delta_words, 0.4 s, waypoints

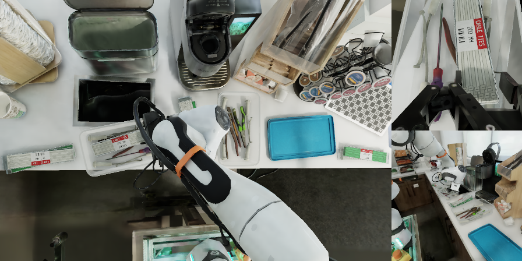R -51 843 35, -63 77 -11, -22 -5 97, 52. Camera 891, 16 98 6, 99 -16 0

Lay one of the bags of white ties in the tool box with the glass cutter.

R left 3 up 3 near 4 tipaway 5 ccw 2 open 9
